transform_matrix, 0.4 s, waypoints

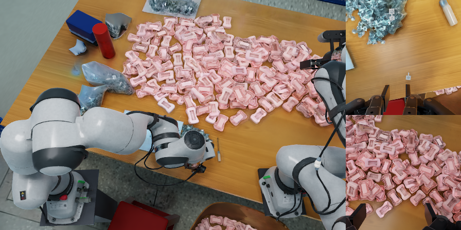R 348 -530 407, 47 1 -88, 1 -100 0, 90. L 62 -70 60, -1 -2 -100, -50 -86 2, 28. Camera -227 12 1225, 43 -1 -90, -3 -100 0
right matrix: 0.882 0.012 0.470 0.348 0.010 -1.000 0.007 -0.530 0.470 -0.001 -0.883 0.407; gripper: 0.090
left matrix: 0.863 -0.505 -0.014 0.062 -0.505 -0.863 -0.019 -0.070 -0.002 0.023 -1.000 0.060; gripper: 0.028

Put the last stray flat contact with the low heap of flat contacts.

left matrix: 0.819 -0.574 -0.001 0.055 -0.574 -0.819 0.001 -0.089 -0.002 -0.001 -1.000 0.029
